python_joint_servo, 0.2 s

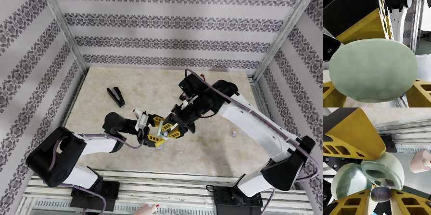R joints 44 90 94 -73 -44 73, 158 7 284, -29 67 -69, -45 -73 -52, 20. L joints -28 84 24 81 70 -20, 169 20 255, -20 -97 11, -98 20 0, 58. Camera -122 17 837, 57 2 -82, 5 -100 1
right.servo_j([0.759, 1.574, 1.637, -1.279, -0.760, 1.269])
right.gripper.move(0.020)
left.servo_j([-0.487, 1.462, 0.424, 1.407, 1.214, -0.342])
left.gripper.move(0.058)

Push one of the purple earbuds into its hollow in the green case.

right.servo_j([0.755, 1.563, 1.628, -1.283, -0.760, 1.263])
right.gripper.move(0.035)
left.servo_j([-0.488, 1.458, 0.425, 1.411, 1.209, -0.338])
left.gripper.move(0.051)
